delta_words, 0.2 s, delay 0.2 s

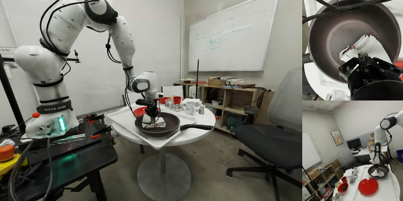R -5 365 743, 2 100 -1, -80 2 60, 10. Camera 415, -2 28 96, 100 5 0

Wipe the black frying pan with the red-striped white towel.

R left 23 down 4 away 9 cw 1 tipleft 1 close 10
